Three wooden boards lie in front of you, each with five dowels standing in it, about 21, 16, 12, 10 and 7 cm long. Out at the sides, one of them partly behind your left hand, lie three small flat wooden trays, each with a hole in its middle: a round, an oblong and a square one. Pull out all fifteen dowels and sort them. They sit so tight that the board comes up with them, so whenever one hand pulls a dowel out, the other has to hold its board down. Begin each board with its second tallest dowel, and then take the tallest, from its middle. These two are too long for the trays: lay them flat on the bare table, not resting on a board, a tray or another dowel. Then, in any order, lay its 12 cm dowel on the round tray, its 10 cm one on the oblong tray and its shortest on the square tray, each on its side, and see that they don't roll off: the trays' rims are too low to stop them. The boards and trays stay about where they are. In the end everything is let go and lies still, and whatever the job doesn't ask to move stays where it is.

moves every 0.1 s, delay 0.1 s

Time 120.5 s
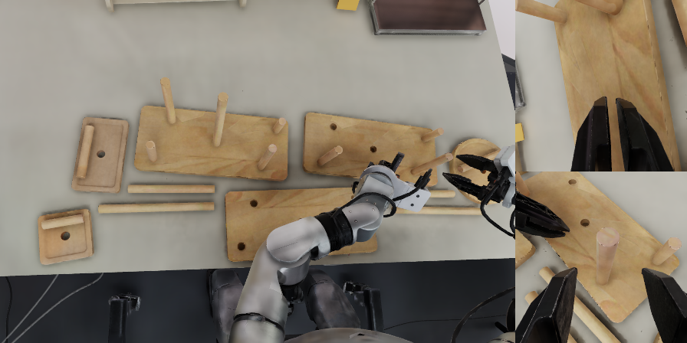C572 R619648298444559559572498570046e628624229 L595667301551568553479570431004e532631255

hold
hold
hold
hold
R495505505500500501495 L500506500
R490510510500500502495 L500513500
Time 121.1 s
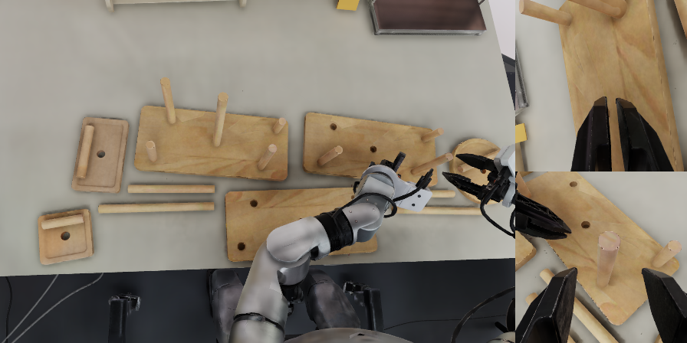C572 R618648298444558559571498570045e628624229 L595667301552567554480571432004e532632255

R490512510499500501487 L498518500499500501500
R494512507499501499489 L496519499498500502500
R497509504499501499486 L493521496496499504500
R498506502499500499491 L490524494493498505500
R499504501499500499473 L492518495494498504500
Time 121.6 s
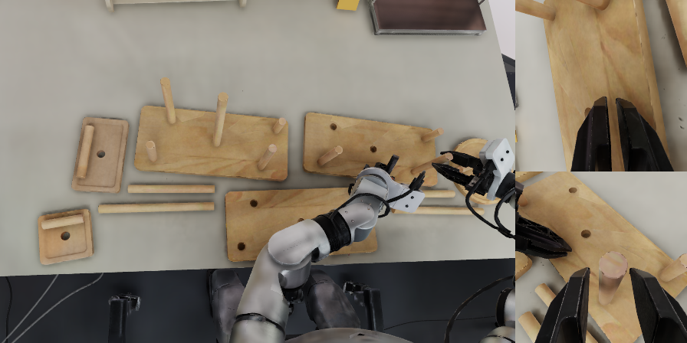C572 R614651302442556559571499570026e626626232 L594672301551568553480569431004e533633254

R501503500499500499477 L492515495495499503500
R500503500499500499487 L492515495495499503500
R500503499499500499487 L494515494495499503500
R500503499499500499487 L492515496495498504500
R498493503503499500490 L485528491490497506500
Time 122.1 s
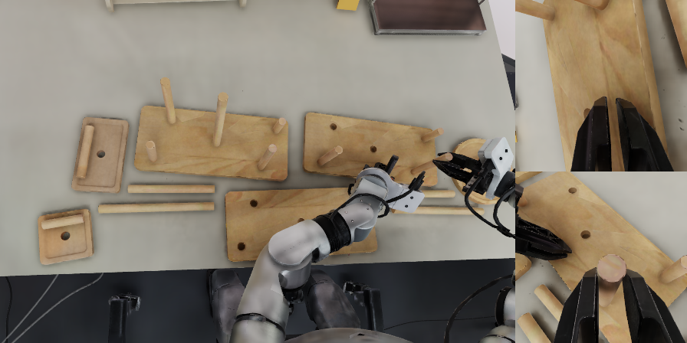C572 R614651302443557559571499570014e626626232 L595672301551567553480570431004e533633254

R497483506507498501490 L478540485485496508500
R497483506507498501490 L479540484485496508500
R497472506506498501490 L480537484486496508500
R497461506506498501490 L480536485486496508500
R497456505506498500490 L481536484486497508500
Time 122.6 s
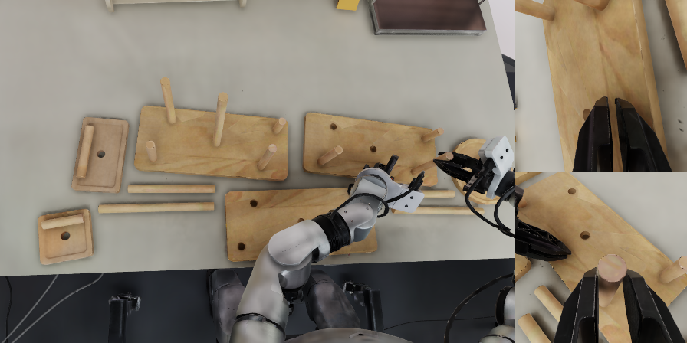C572 R614649303443556559571499570015e626625233 L595672301552567553480569431003e533633254

R497460504506498500490 L481536484486497508500
R503488499500500495490 L482536484486497508500
R506497499501499490490 L482536484486497508500
R510504498501497483490 L488524489491498505500
R513505498502497479490 L495511495496500503500
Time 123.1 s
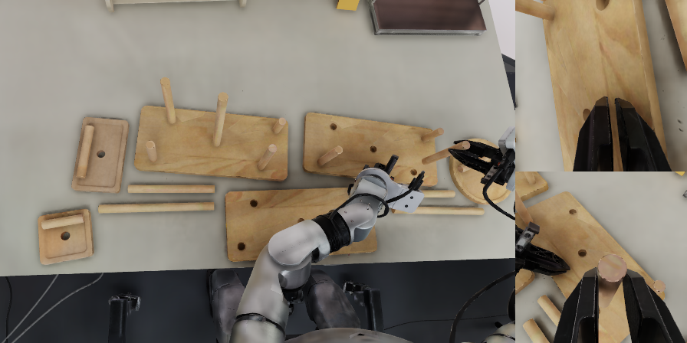C572 R614639304444557561569490572015e627620234 L595672301552567553480569431003e533633254

R515505498502496478490 L499504497499501502500
R515504498502496478490 L501499500501501501500
R517505498501496478490
R517503498502495477490 L499502499
R518503498502495477490 L499503499
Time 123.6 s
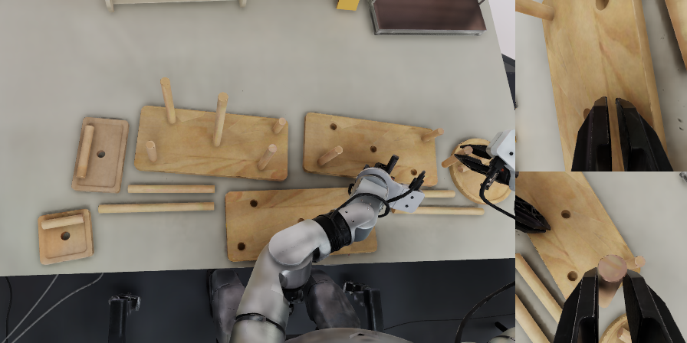C572 R619642303461571558557469576015e628618232 L595672301551568553480569431004e533633254

R519503498501495478490 L499503499
R520504498500496478490 L499503499
R521504498500496478490 L499503499
R522505498501495477490 L499503499
R522506498501495478490 L499503499
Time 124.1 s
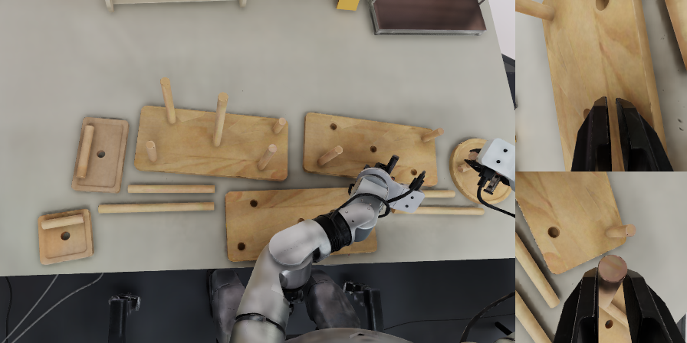C572 R627645301482581556538454580015e629615231 L595672301551568553479569431004e533633254

R522509497500495478490 L499503499
R523511497499495478490 L499503499
R524513498499495477490 L499502499
R524514498499495477490 L499502499
R525516497499495477490 L499502500
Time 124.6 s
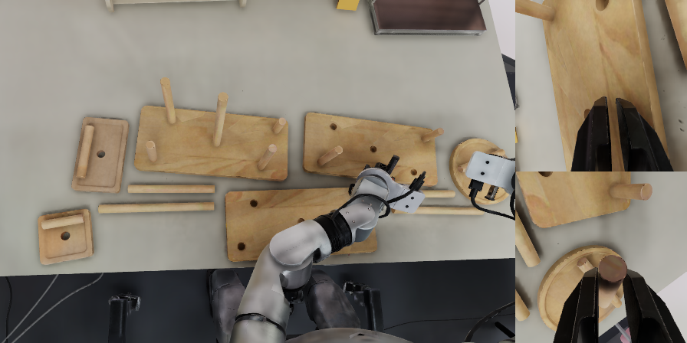C572 R635650300503584554515446583015e629614230 L595672301551568553479570431004e533633254

R525516497499494478490
R526516497498494478490
R526516497498494478490 L499501500
R520511498499497485490 L499502499
R517510497499497487490 L499501499
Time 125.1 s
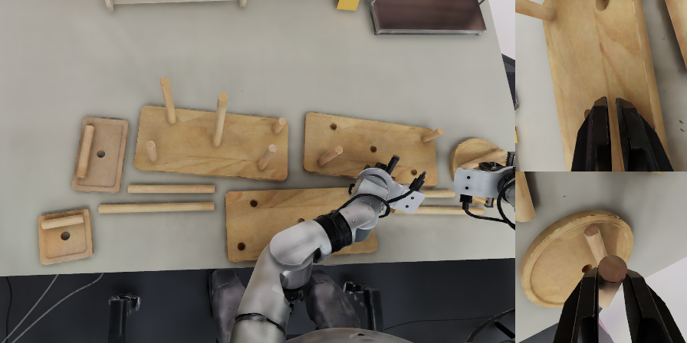C572 R643658299523581553489448585015e629616229 L595672301551568553479570431004e533633254

R517509497499497488490
R518510497499497487490
R514507498499498490490
R513505498500499491490
R512504497500499492490
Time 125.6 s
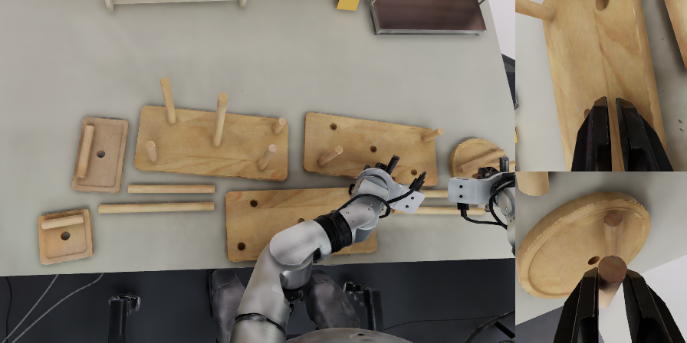C572 R647663298533578554476452584015e629617229 L595672301551568553479570431004e533633254

R512505497500499492490
R512504498499499493490
R512504498499499493490
R512503497499499493490
R508501499500499495490
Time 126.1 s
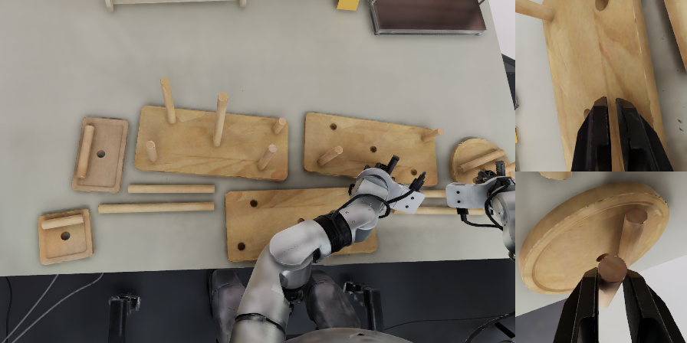C572 R650666298538575554468456584015e629618229 L595672301551568553479570431004e533633254

R507500498500500497490
R506499498
R506499499
R506498499
R506498499
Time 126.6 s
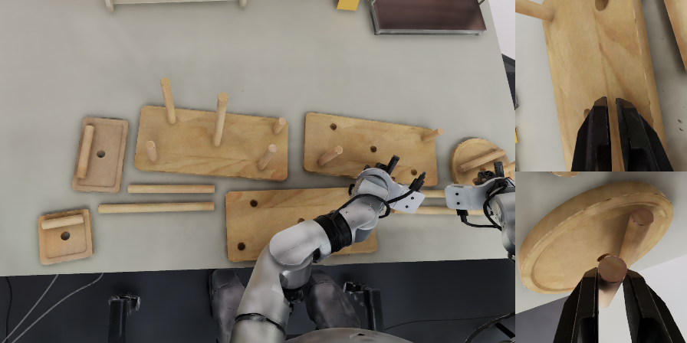C572 R651666297539574554466457584015e629618229 L595672301551568553479570431004e533633254

R504498499
R503498499
R502498500
R502498500
hold
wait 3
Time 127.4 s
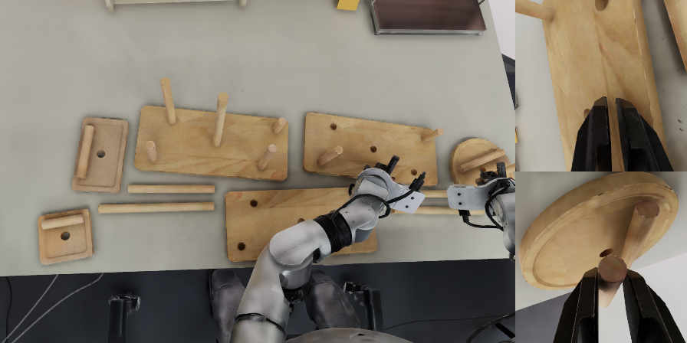C572 R652666297540574554466457584015e629619229 L595672301551568553479570431004e533633254

R500505502
R499511504500501499490
R498513506
R496514505
R498509503
R498506502
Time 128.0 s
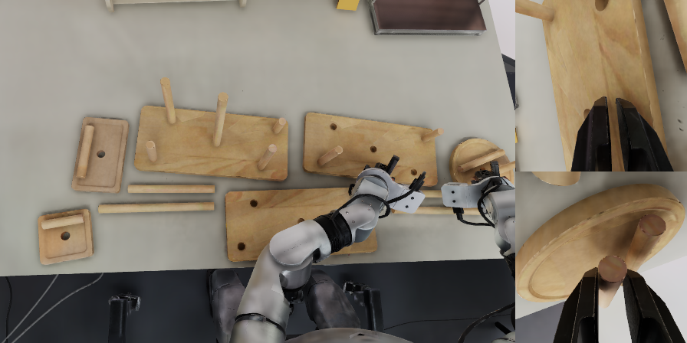C572 R652670299542573554467457584015e628621231 L595672301551568553479570431004e533633254

R497503502500498500514
R496503502
R496503501500498500505
R497502501499499500495
R497498500 L501497501501500499500
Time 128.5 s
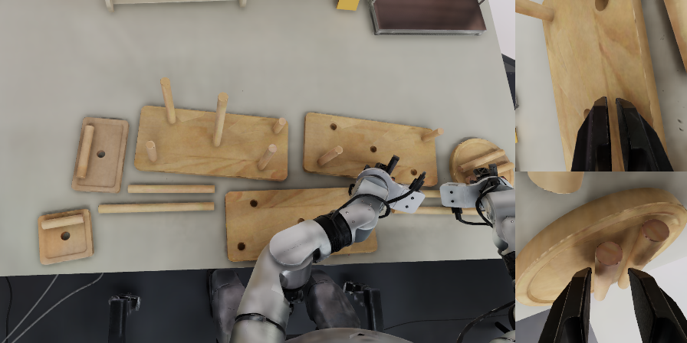C572 R652670299542573554466457584024e628621231 L595672301551568553479570431004e533633254

R498495500 L502493502502501499500
R500488496 L502485501
R502482492500500502500 L502476502
R487480497501499506500 L499470505498501496540
R470484505501497510500 L495466510495501492540
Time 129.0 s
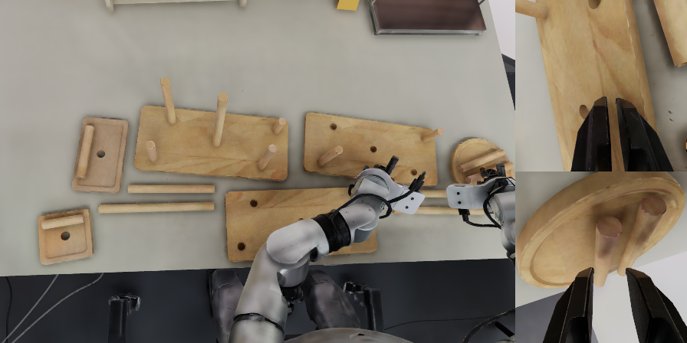C572 R653666297542573554466458584022e629619230 L593671300549571550477566429012e532632255

R472489507501497509500 L499471507495502491527
R471492507501497509500 L499471505495502491508
R466496507500496511500 L497469504493502491500
R461497508501496512500 L495466505493502490500
R458501507500496512486 L495468504492502490500
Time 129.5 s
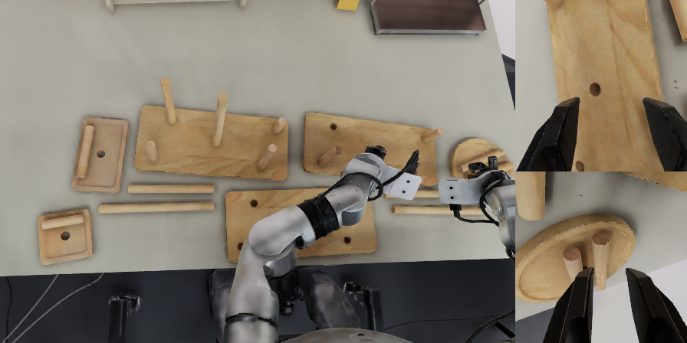C572 R640662300529578555468453582022e629617230 L587664301554575538481555419045e525630258

R457503507500496512486 L494469503492502490500
R459503506500496512494 L493470504493501490500
R459501505500496512500 L492470503492500490500
R457500505500495512500 L492470502492500490500
R459499505500495512500 L492471503492500491500
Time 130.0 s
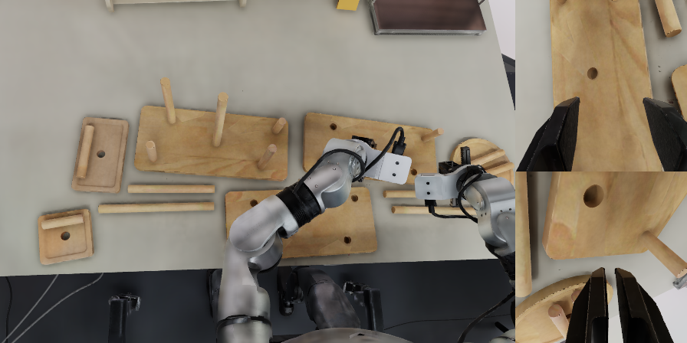C572 R623664302512582556472449581006e627621232 L581659301561576523485539409045e519627260

R459499503500496512500 L490470503492499491500
R457499503500496512500 L489469503492499491500
R458499502500495512500 L488470504493498491500
R458499501500495512500 L486473505492498492500
R458500500500496512500e490515507 L483476506492497492500
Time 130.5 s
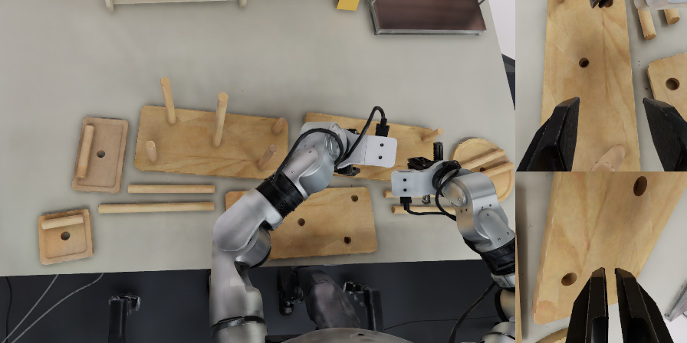C572 R606665304495583555475445580006e625625236 L573653299566575508489520403045e514625261

R460499501500496511500e489515507 L483479507493496493500
R473498501500497507500 L490481507498497494500
R481499500500498505500 L491488507499497495500
R480499500501498505500 L490492508499496495500
R479499500501497505500 L490494508499496495500
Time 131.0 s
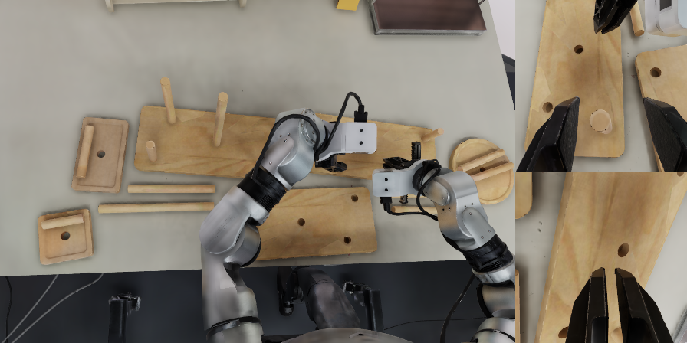C572 R593666303482583553480444580006e621629238 L565651300569572501494507400045e510624261

R482499500501497504500 L492492508501497496500
R485499500501497503500 L494491508502498496500
R486499500501498503500 L495490509503498497500
R486498500501498503500 L497490509503498497500
R486498500501498504500 L496491509503497497500
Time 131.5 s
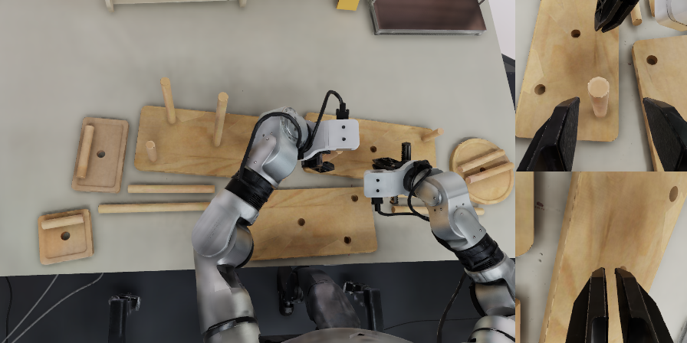C572 R588667303478582553481443580006e620631239 L560653300571571498497501400045e507625260

R486498500501498503500 L496491509502497496500
R488498500501498503500 L498490508503498497500
R491498500 L501488508504498497500
R493497500 L502488508505498497500
R493497500 L503487508505498497500
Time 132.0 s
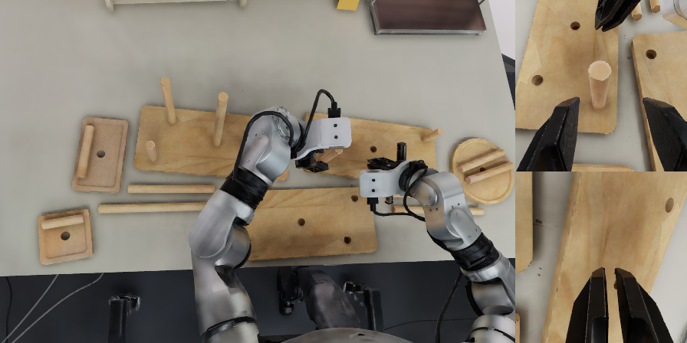C572 R586667303476581553482443580006e619632239 L558654300571570497498497400045e507626260

R493497500 L504487509506499498500
R493497500 L504487509506499498500
R495498500 L503490507505499498500
R497498500 L502493504503499498500
R498499500 L501495502
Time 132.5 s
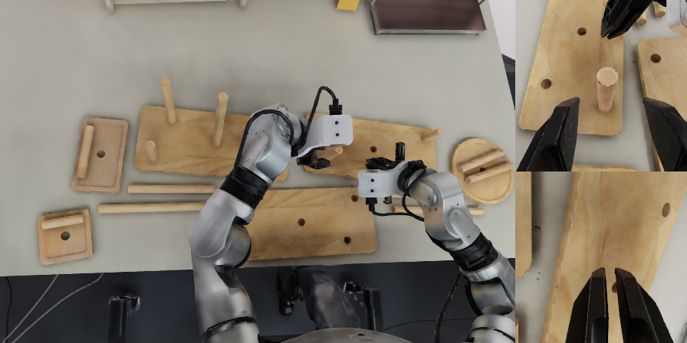C572 R585666303475581553482442580006e619632240 L559652301572569500499501400045e507625260

L500497501
hold
hold
hold
hold
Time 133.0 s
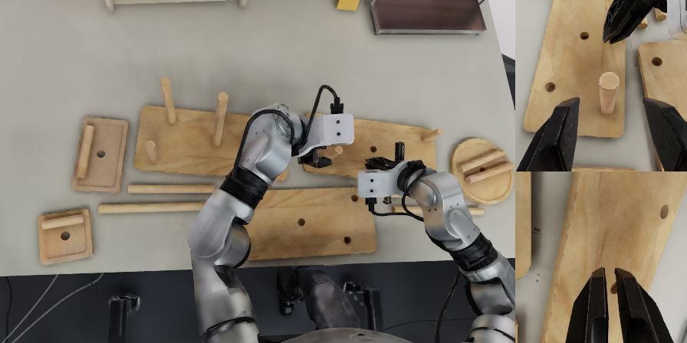C572 R584666303475581553482442579006e618632240 L559651302573568501499502400045e507625260

R500506500 L506506501499500500495
R500513501 L512512502499500500495
R501518499498500500500 L513514502499500500486
R503519496497500499500 L509514502500500501489
R505520491494500498500 L505510501501500502486
R505523486492501498500 L503507500501500502491
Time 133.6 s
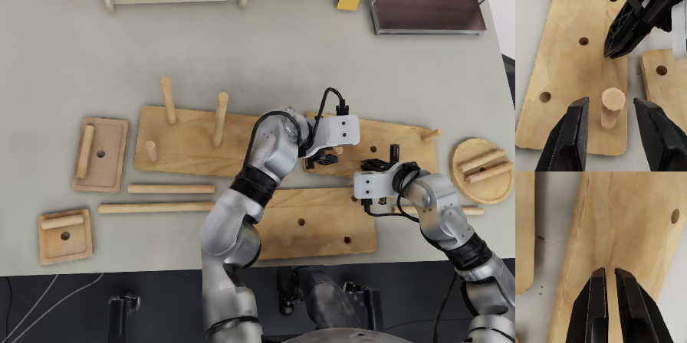C572 R584670303473581552482442580006e618633239 L564654302574567500500500400029e510626261

R505518489493501498500 L501505499500501502473
R505517489493501499500 L501504498500501501477
R504516489494500499500 L500505499500501502487
R504516489494501498500 L501504498500501501487
R505516489494501498500 L500504498500501501487
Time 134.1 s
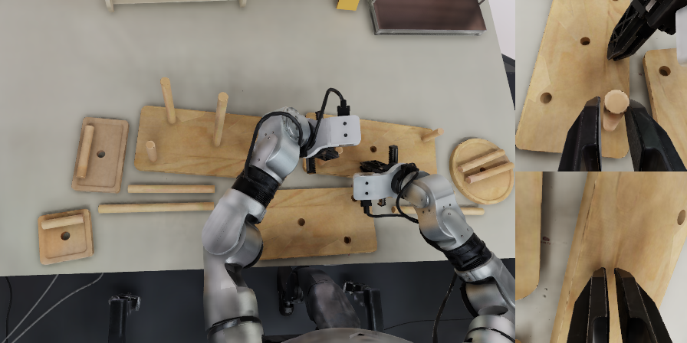C572 R584671303473581552481442580005e618634239 L564655303574567501500501400014e511626261

R507527479488502497500 L504496499502502499490
R508539469482502497500 L508487500504503497490
R509540468482502497500 L508485501504503496490
R508537470483501497500 L507475501503502496490
R508536470483501497500 L507464501503502496490
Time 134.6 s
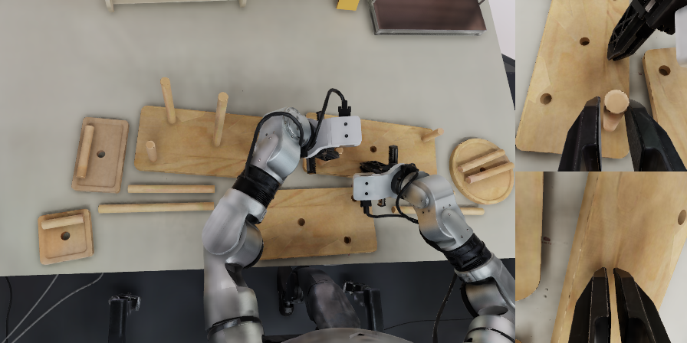C572 R584671303473581552482442580004e618634239 L564655303574568501499502400014e511625261

R508536470483502497500 L507459501504502497490
R508536471484502497500 L506459501504502497490
R508536471484502497500 L491486493502503503490
R508536470484502497500 L481498487505506505490
R506526480488501498500 L475506478508510509490
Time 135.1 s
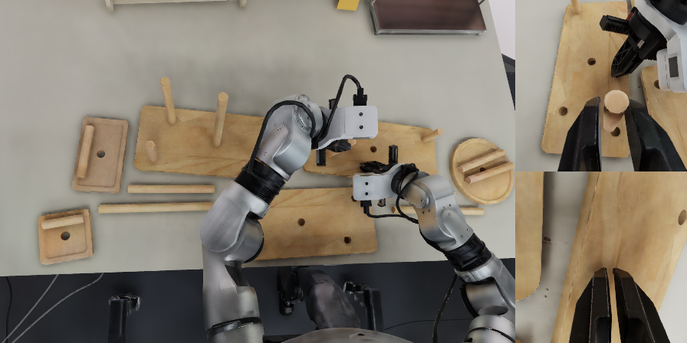C572 R584671303473581552482442580003e618634239 L564643302574567502496508400014e509621262

R505516489493501498500 L474510473508512511490
R504514490494501498500 L481507479506510509490
R504509494497501499500 L480507479506510509490
R503503499500501499500 L475508478507510511490
R502503500 L477507481506508509490
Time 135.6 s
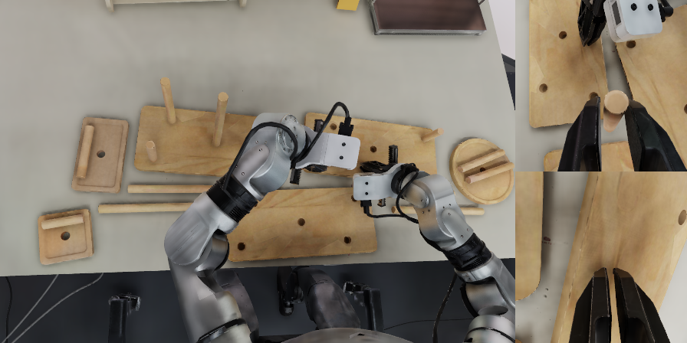C572 R584671303473581552482443580004e618634239 L553647293563578499479516404014e498623258

R502504499 L477506481506509510490
R502504498 L471506481507510511490e475488487
R503504498 L474505486506508509490e478486488
R503504498 L476505485506508509490
R502504497 L473504486507509510490
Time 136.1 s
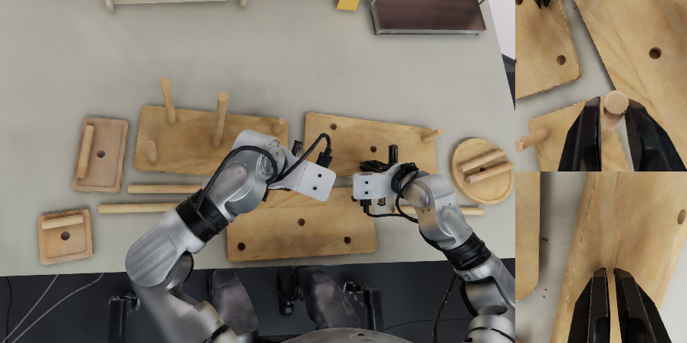C572 R584671303473581552482443580004e618634239 L540650285549587500464520409014e487619252

R503504498 L475502491506506509490
R503504498 L473504493507507510490
R502504498 L467505494509508512490
R502503498 L472503496508505510490
R502503498 L474503497508506510490e489487486
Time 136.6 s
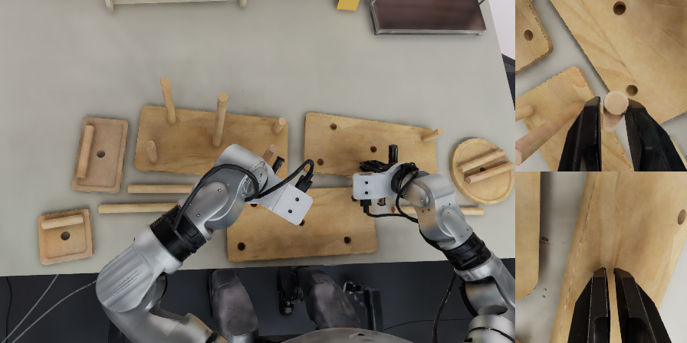C572 R584671303473581552482443580004e618634239 L527652281534594505450523417014e480616246

R502503498 L468505498509507512490e488485483
R502503498 L473504500507505509490
R501503498 L474505499507507510490
R502503498 L467506499508507512490
R502503498 L471505499506505510490
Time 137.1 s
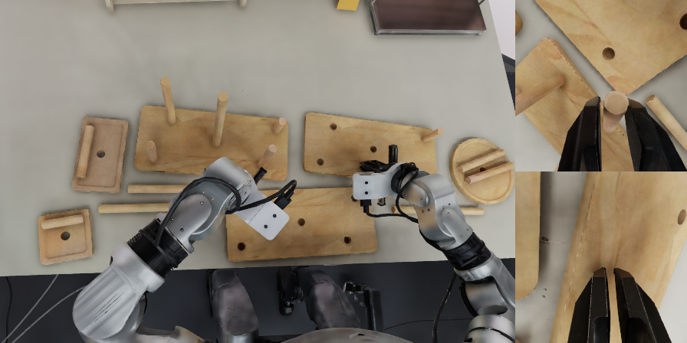C572 R584671303473581552482443580004e618634239 L516654280520597514438523425014e476611240

R501503498 L471505498505506511490
R502503498 L466506497505507513490
R502503498 L468505497505505511490
R501503498 L469506496504507511490
R501503498 L464506495503508513490
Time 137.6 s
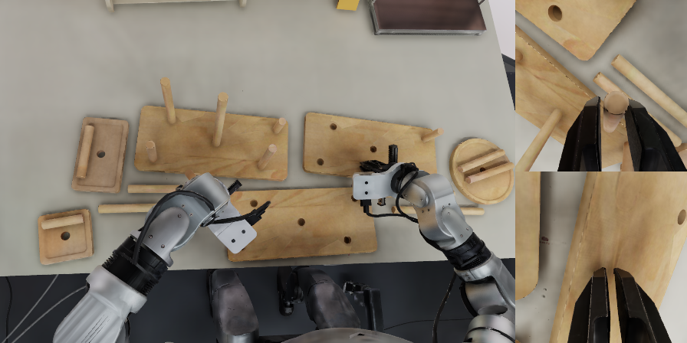C572 R584671303473581552481443580004e618634239 L503656279505598520426517435014e473608234

R502503498 L468506495502506512490
R501503498 L466507496502506513490
R501503498 L462509497503507514490
R502503498 L467507497502505512490
R502503498 L466507501504506513490
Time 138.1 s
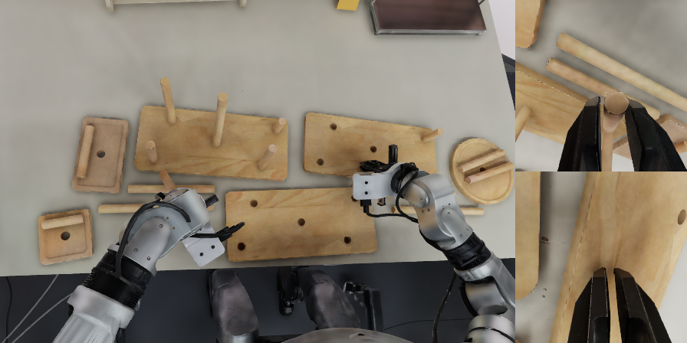C572 R584671303473581552481443580004e618634239 L490659276490597524416505446014e471605229

R501503498 L463509504505508515490
R501503498 L456510510507510518490
R502503498 L457510514509511517490
R502503498 L458507520511511516490
R501503498 L460505523512511515490
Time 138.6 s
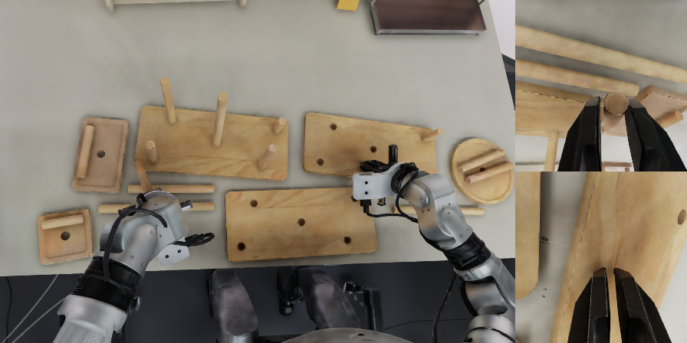C572 R584671303473581552481443580004e618634239 L476663280477590537408492461014e471605227

R501503498 L459502527512512515490
R502503498 L462501526511512513490
R502503498 L470499518508508510490
R502503498 L473498514506507508490
R501503498 L475497513504508507490
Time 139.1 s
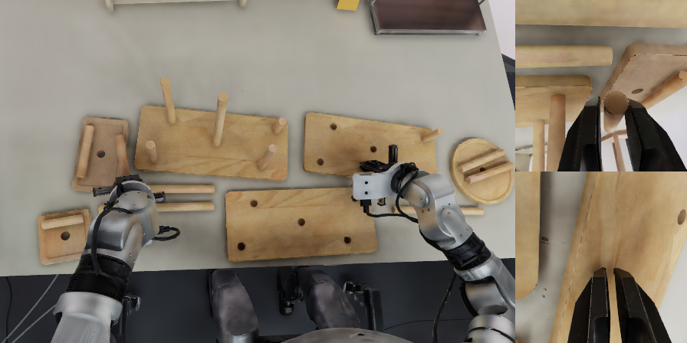C572 R584671303473581552481443580004e618634239 L465665290473579555404482477014e471607228

R501503498 L474497512504508508490
R502503498 L477497509503506507490
R501503498 L480497507502505506490
R501503498 L482498504501504505490
R502503498 L482498503501504506490
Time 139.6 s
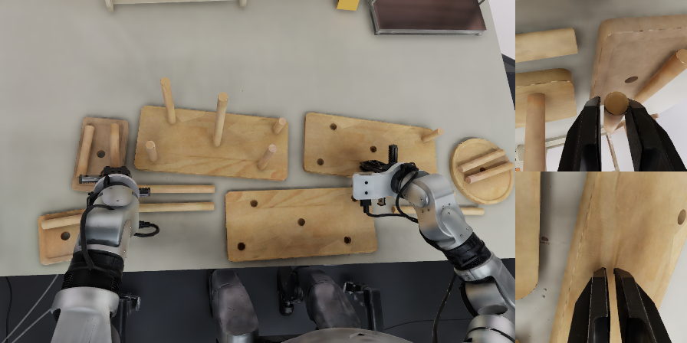C572 R584671303473581552481443580004e618634239 L459665295476575561403477490014e471609230

R502503498 L483498503501504505490
R501503498 L483498503501504505490
R501503498 L482498503500503505490
R502503498 L485497502501502504490
R501503498 L488496501501500503490
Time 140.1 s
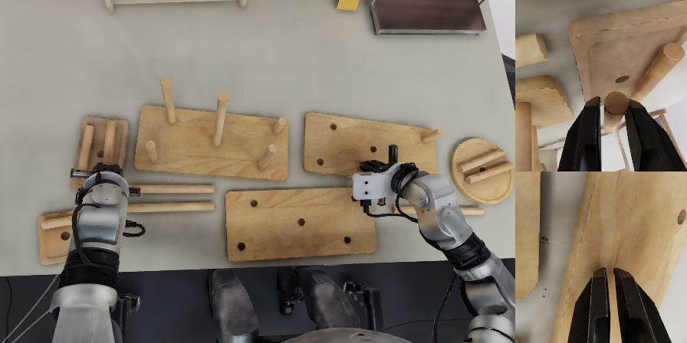C572 R584671303473581552481443580004e618634239 L456666297478575563404473499014e471609230

R502503498 L490496499501498503490
R501503498 L489497498501497503490
R501503498 L489497498501497502490
R502503498 L490497499
R501503498 L492497499
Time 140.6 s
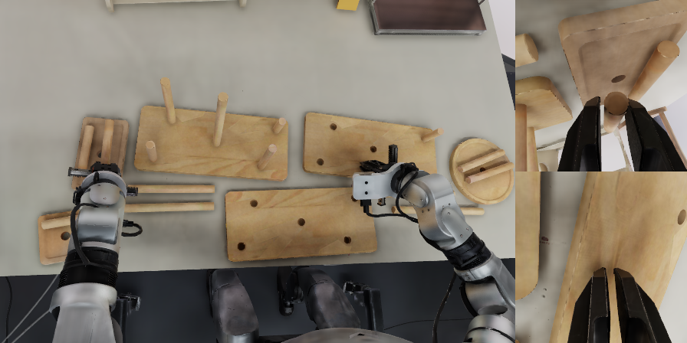C572 R584671303473581552481443580004e618634239 L455665297477574563404472499014e471610231

R501503498 L495498499
R502503498 L498498500
R502503498 L499498501
R501503498
R501503498
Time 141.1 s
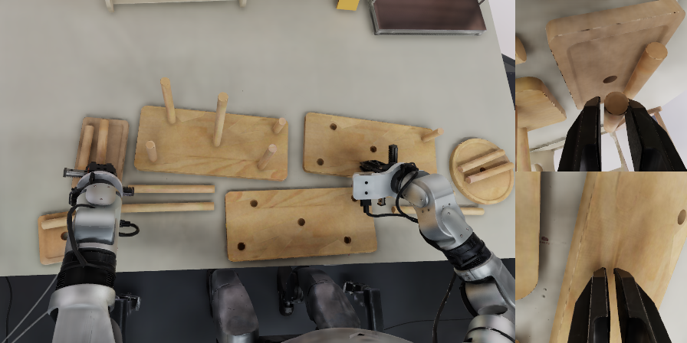C572 R584671303474581552481443580004e618634239 L453665297476573563404471497014e471610230

R502503498
R502503498
R501503498 L496505500
R501503498 L492510500499501501490
R502503498 L492514500
R502503498 L495515499
R501503498 L497511498
R501503498 L499508499
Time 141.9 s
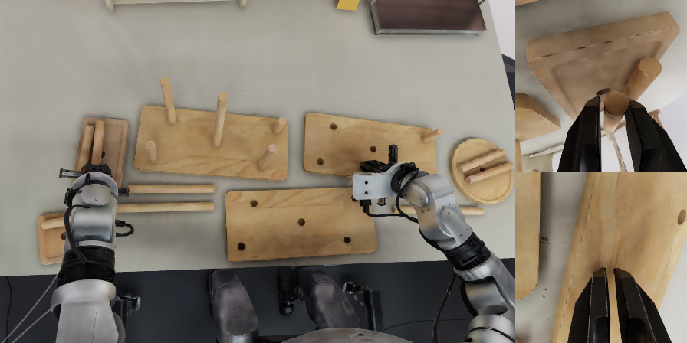C572 R584671303474581552481443580004e618634239 L450668297475573564405470498014e472612232

R502503498 L501506499499501500514
R501503498 L502505498
R502503498 L502504498
R502503498 L502503498499501500495
R501499500501500500500 L501499498499500500494
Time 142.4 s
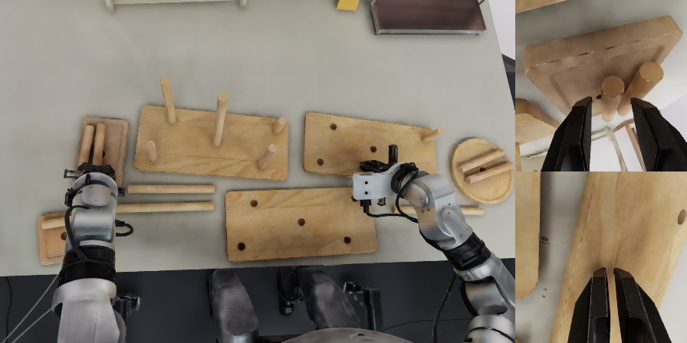C572 R584671303474581552481443580004e618633239 L450669297475573564405469498026e472612232

R501495501 L501496499
R501487501 L503488498
R501479501 L507482499500498499500
R503477505502503504540 L522488499500497494500
R505478510504505508540 L537498500499497489500
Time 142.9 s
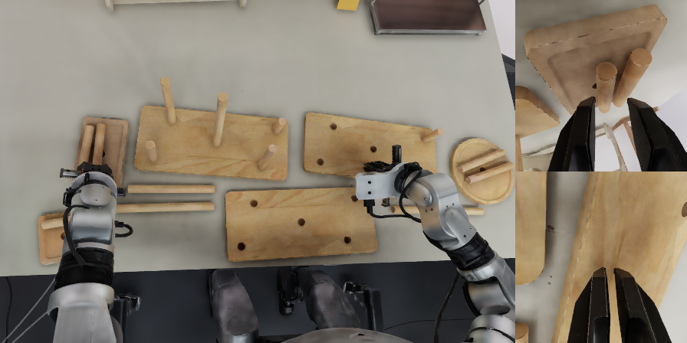C572 R585669302476583550482445582012e618633239 L451665297474573563405469497022e472610231

R506483510503506509527 L537502499499498489500
R509485510503507509508 L539501498498498489500
R510484510503507509500 L542500497497498488500
R510485510503507509500 L540499497497499488500
R510485510502507509500 L541499497497499488486
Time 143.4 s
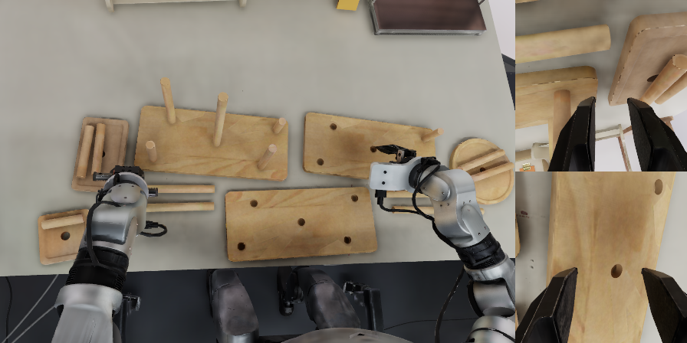C572 R589665305472580553496444582046e619632239 L466665295483578560402483494022e472609230

R511485510502508510500 L544498498498499487486
R512485510503508510500 L546498498498499487493
R513486510503509510500 L548498499498500486500
R513486510503509510500 L548497501498499486500
R513486509503509510500 L548496502498499485500
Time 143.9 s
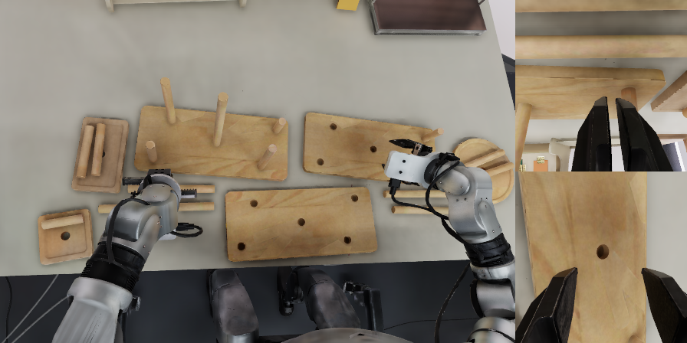C572 R595662308469577557514445582046e620631238 L483666294494583556400498492004e472609232

R514487509503509510500 L548496500498498485500
R514486509503509510500 L548496499498498485500
R514486509503509510500 L548495499498499486500
R514486508503509510500 L548496498498499486500
R514486508502510510500 L548496498497498486500
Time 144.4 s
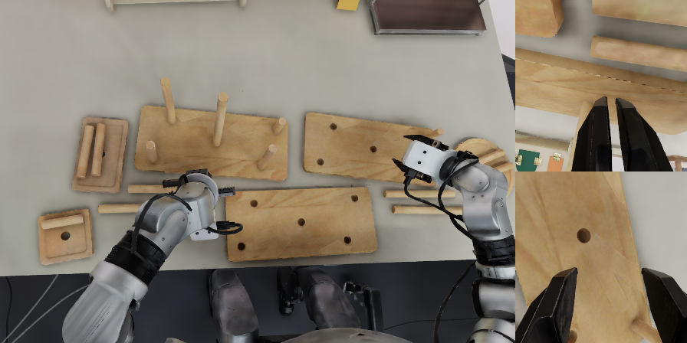C572 R601660310467573561532448579046e620632237 L501666293508585553402517489004e474613236

R514486508502510510500 L547496497497498485500
R514486508503510511500 L547496497497498485500
R514484508504509511500 L547495499497498485500
R513485508503509510500 L546496499496498485500
R513486507503509510500 L544496502496497485500
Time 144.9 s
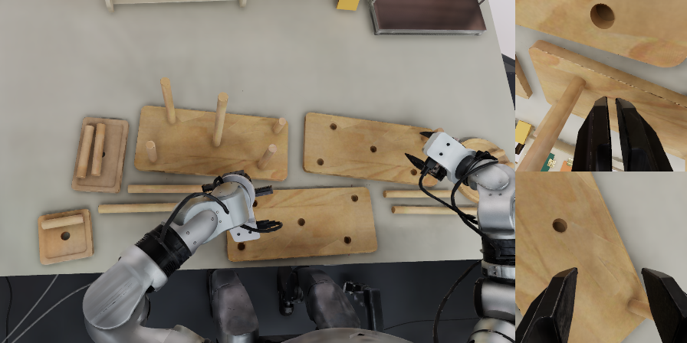C572 R608657312467568565551455573046e621631237 L520666292523584549408534484004e477618241

R513486507503509510500 L545494505497497485500
R512484508503508510500 L544493507498497485500
R513486507503509510500 L543493510498496486500
R513487506503509510500 L543494512497495486500
R514487506503509510500 L543494512497495486500
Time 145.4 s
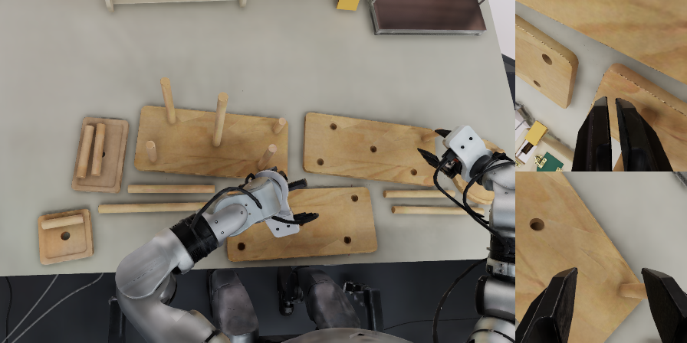C572 R614655313467564569566463565046e621631237 L539666294537580546417551477004e485626248

R514490506503509511500 L541496513497494487500
R514490506503510511500 L541496514497494487500e530516512
R513489506503510510500 L541496515497493487500e532515511
R512492506503509510500 L540494517498492488500
R510494506503509510500 L538494518498492489500
